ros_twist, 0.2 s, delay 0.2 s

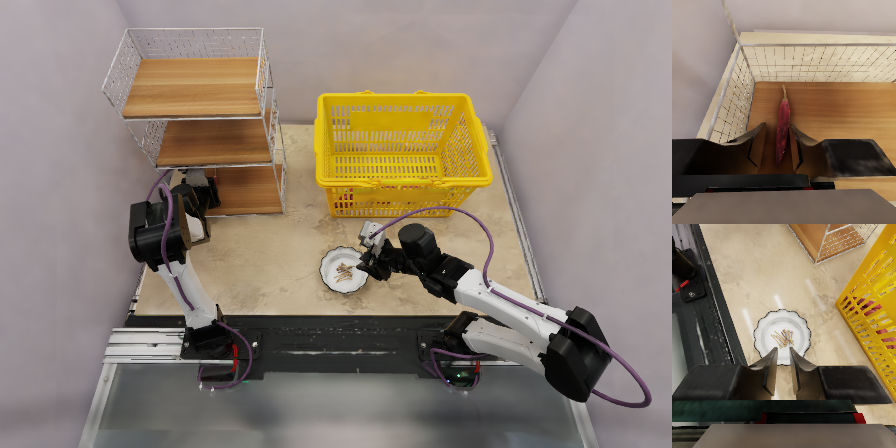R 185 -55 126, 33 80 -49, 92 -38 0, 21. L 471 416 32, 95 8 -30, 8 -100 -1, 37. Camera -162 17 957, 48 -1 -88, 0 -100 1

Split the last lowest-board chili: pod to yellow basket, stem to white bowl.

right_twist: {linear: {x: 0.000, y: 0.000, z: 0.000}, angular: {x: 0.00, y: 0.00, z: 0.00}}
right_gripper: {position: 0.022}
left_twist: {linear: {x: -0.001, y: 0.006, z: 0.000}, angular: {x: 0.00, y: 0.00, z: 0.00}}
left_gripper: {position: 0.037}
